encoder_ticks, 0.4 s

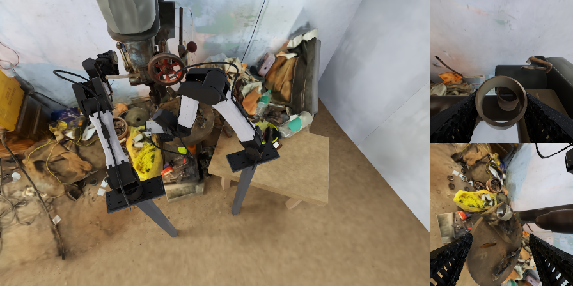R joints 54 125 47 36 22 -40, 319 91 442, 72 34 -61, 69 -24 68, 92. L joints 6 158 116 43 32 -90, 710 227 587, 90 -44 2, -2 0 100, 63. Camera -341 49 1240, 51 -18 -84, -33 -94 0
2666,3470,2586,2462,2297,1589,92,2117,3849,3371,2540,2412,1026,63

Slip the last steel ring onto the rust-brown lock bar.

2658,3481,2608,2439,2294,1520,93,2103,3891,3473,2543,2350,1007,22
